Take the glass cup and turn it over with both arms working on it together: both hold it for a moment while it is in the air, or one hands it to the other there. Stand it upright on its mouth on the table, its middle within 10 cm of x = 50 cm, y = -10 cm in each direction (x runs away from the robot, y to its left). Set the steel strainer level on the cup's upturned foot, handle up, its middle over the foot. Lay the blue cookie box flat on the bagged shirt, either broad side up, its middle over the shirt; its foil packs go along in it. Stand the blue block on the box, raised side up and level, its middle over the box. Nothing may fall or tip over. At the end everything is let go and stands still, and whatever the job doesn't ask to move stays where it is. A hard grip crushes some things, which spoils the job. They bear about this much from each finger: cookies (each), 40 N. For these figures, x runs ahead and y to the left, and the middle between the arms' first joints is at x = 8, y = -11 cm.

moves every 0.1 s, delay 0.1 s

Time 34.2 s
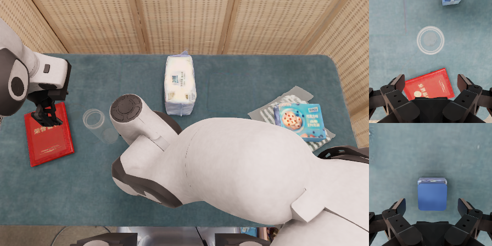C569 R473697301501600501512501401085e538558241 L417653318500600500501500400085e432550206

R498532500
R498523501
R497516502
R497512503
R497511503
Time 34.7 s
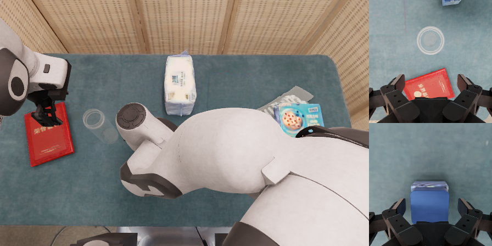C569 R473707300501600500512500401085e535563248 L417653318500600500501500400085e432550206

R497511503
R497512503
R498513503
R498511503
R498509503
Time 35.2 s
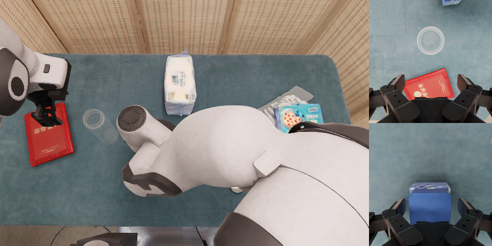C569 R473710300501600500512500401085e534564250 L417653318500600500501500400085e432550206

R497506503
R497503503
R497502503
R498502502
R498502502
R499502502
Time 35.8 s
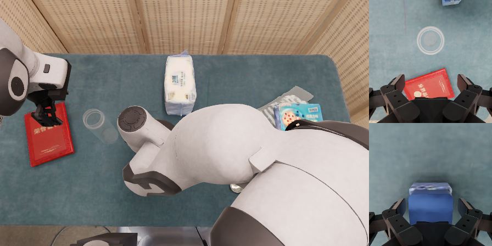C569 R473711300500600500512500401085e533565251 L417653318500600500501500400085e432550206

R499502502
R499502501
hold
R500500500500500500460
R500499500500500500460
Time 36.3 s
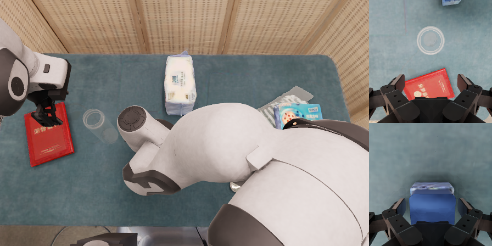C569 R472712301500600500512500401083e533565251 L417653318500600500501500400085e432550206

R500499500500500500460
R500499500500500500460
R501499499500500500460
R501499499500500500460
R501499499500500500460
